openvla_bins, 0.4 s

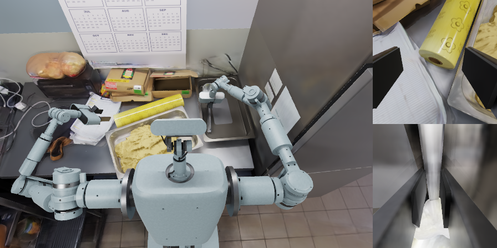R 161 -138 1552, 0 24 97, -100 -3 1, 16. L -491 -52 1321, 44 0 90, 73 58 -36, 70. Camera 1271, 1 -53 -85

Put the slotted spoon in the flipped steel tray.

128 127 129 128 128 129 108 128 128 128 128 128 128 204
